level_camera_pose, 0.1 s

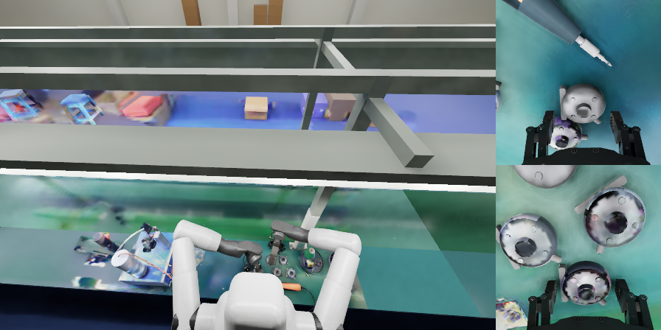R 157 1188 422, 1 100 1, -96 1 29, 65. L 7 1168 299, 0 100 0, -84 0 -55, 62. Camera 1203, -1 72 69, 100 1 0
R539797355501600501404501529065 L502792325500600500416500445062

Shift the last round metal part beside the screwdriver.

L502794325500600500416500445063
